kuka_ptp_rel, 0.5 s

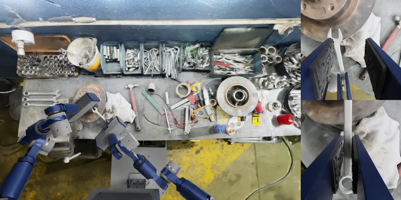R joints -76 125 50 -86 -14 88 -7, 362 145 183, 35 38 -86, 74 -67 0, 9. L joints -138 -86 142 -103 -43 120 -108, 441 201 253, 10 -4 -99, 65 -76 9, 33. Camera 396 -99 1057, 11 0 -99, 2 -100 0

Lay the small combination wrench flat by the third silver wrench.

R: GRIP(0.0)
L: PTP_REL {A1 -4.94, A2 4.78, A3 8.41, A4 2.18, A5 -12.64, A6 -6.12, A7 -13.13}
L: GRIP(32.1)
